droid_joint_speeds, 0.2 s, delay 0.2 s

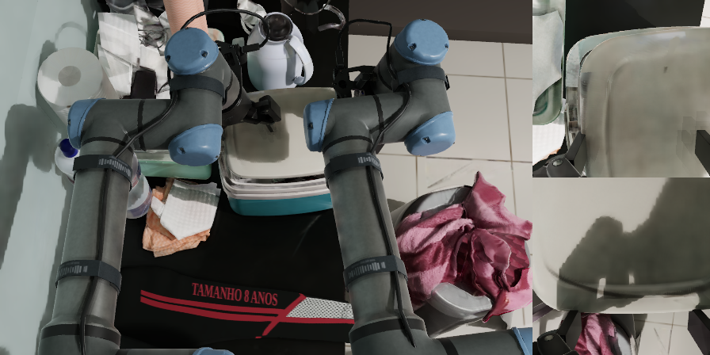R joints -80 -117 -72 -81 102 -88, 689 -163 223, -2 21 -98, 99 13 1, 88. L joints -87 -112 -77 -79 76 -5, 661 43 238, 3 -25 -97, 13 -96 26, 88. Camera 146 -20 1382, 35 2 -94, 6 -100 0

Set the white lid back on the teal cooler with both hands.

[0.00, -0.02, -0.06, 0.07, 0.00, 0.00, 0.00, 0.00, -0.02, -0.07, 0.08, 0.00, 0.00, 0.00]
